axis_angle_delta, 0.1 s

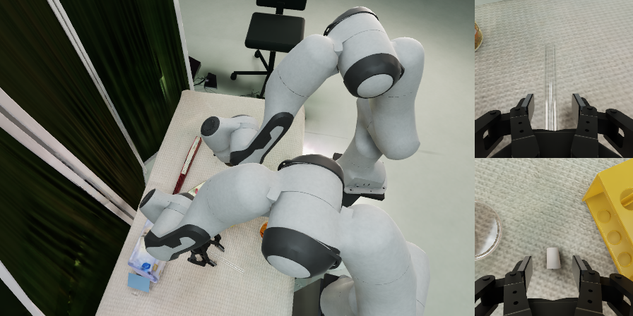R 428 -141 47, -28 -14 -95, -42 91 -1, 44. L 434 204 38, -63 18 -76, 26 96 1, 44. Camera 319 378 1002, 12 -51 -85, -97 -24 0

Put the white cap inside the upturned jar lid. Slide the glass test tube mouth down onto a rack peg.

right position: -0.7 -0.3 -1.2; rotation: 0.23 0.05 0.97 2.5; gripper: 4.4
left position: -0.6 -0.1 -1.3; rotation: -0.78 -0.34 0.52 0.4; gripper: 4.4
